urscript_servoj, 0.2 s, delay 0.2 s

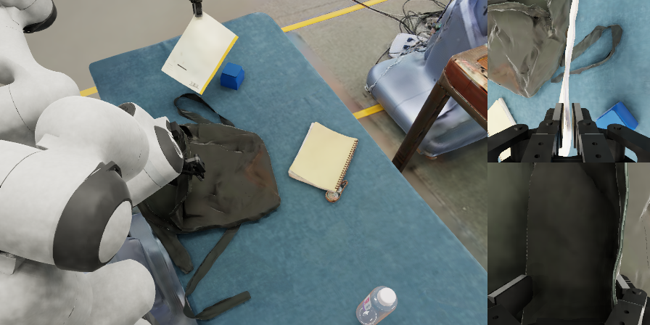R joints 91 -7 -46 -158 -53 156 -24, 288 44 110, 31 -3 -95, 91 -30 30, 65. L joints -91 -80 78 -92 45 74 125, 511 446 293, -15 -52 -84, 2 85 -53, 8. Camera 172 -516 1048, 25 48 -84, 89 -45 0
servoj([1.5891, -0.1234, -0.8048, -2.7585, -0.9230, 2.7280, -0.4223]) # right
rq_move(60) # right
servoj([-1.5844, -1.3934, 1.3536, -1.6111, 0.7887, 1.2985, 2.1758]) # left
rq_move(232) # left

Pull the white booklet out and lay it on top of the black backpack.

servoj([1.5879, -0.1236, -0.8011, -2.7526, -0.9261, 2.7254, -0.4110]) # right
rq_move(61) # right
rq_move(255) # left
